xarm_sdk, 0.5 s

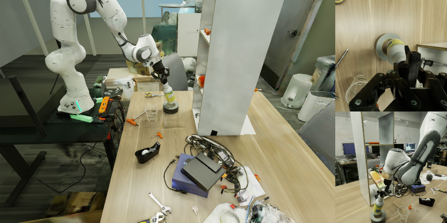R 539 190 271, 32 12 -94, 95 -1 32, 32. Camera 579 -1000 872, -1 80 -59, 100 1 0
arm.set_servo_cartesian([538.9, 190.2, 270.8, 161.0, -6.5, 91.7])
arm.set_gripper_position(336)

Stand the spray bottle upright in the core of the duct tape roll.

arm.set_servo_cartesian([537.5, 189.6, 255.6, 161.2, -6.4, 91.6])
arm.set_gripper_position(0)
